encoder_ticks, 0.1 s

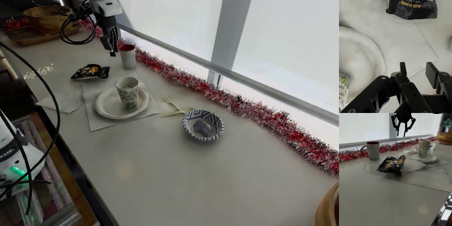R joints 0 -5 19 -138 5 138 66, 473 176 164, 7 6 -100, 75 65 9, 35. Camera 132 -534 494, 52 53 -68, 73 -68 3
2048,1987,2267,476,2102,3621,2800,35

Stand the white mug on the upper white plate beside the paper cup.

2079,2180,2282,700,1997,3563,2880,35
